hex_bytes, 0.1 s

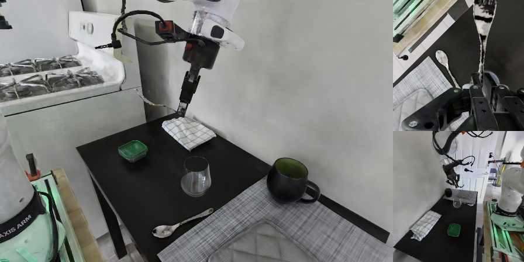R -33 230 470, -31 91 -26, 1 28 96, 8. Camera 495, 1 52 85, 100 -1 0

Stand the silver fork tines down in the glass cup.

7CE7DF7FB8E6767980FFF
